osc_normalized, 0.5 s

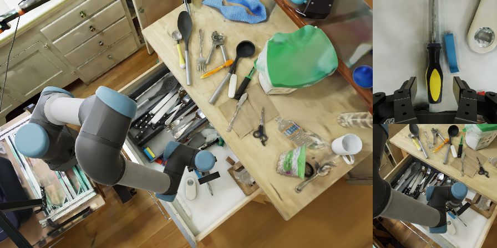R 487 -377 87, 0 1 -100, -98 19 0, 46. Camera 386 -410 1410, 11 18 -98, 85 -53 0

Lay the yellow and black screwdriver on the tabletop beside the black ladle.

[0.002, 0.030, -0.063, 0.000, 0.000, 0.000, -0.08]
